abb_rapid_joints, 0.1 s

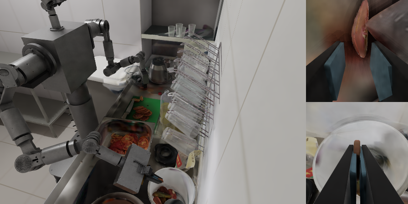R joints 137 -64 47 76 18 -48 -135, 645 -442 220, 85 8 -52, -2 -98 -18, 2. L joints -93 -94 98 -116 7 117 143, 307 440 25, 4 4 -100, -54 84 1, 27. Camera 726 -793 888, -21 75 -63, 96 27 0
T_ROB_R: MoveAbsJ [137.3,-64.5,47.3,76.2,17.8,-48.3,-134.7], vmax, fine, tool0;
T_ROB_R: g_MoveTo 2.0;
T_ROB_L: MoveAbsJ [-92.6,-94.2,97.7,-116.0,7.1,116.9,143.1], vmax, fine, tool0;
T_ROB_L: g_MoveTo 27.1;

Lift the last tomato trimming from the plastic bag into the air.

T_ROB_R: MoveAbsJ [137.3,-64.8,47.2,75.1,17.7,-47.4,-134.8], vmax, fine, tool0;
T_ROB_R: g_MoveTo 0.0;
T_ROB_L: MoveAbsJ [-92.2,-94.3,97.6,-115.7,7.2,116.3,142.8], vmax, fine, tool0;
T_ROB_L: g_MoveTo 26.6;
